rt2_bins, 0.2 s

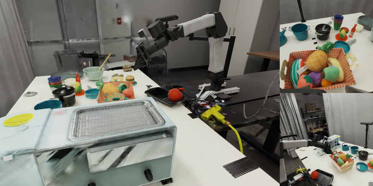R 496 -59 224, 79 -36 -50, -38 -92 5, 73. Camera 758 749 441, -30 -87 -40, -94 33 0

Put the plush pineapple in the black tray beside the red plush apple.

0 150 120 122 125 120 113 3
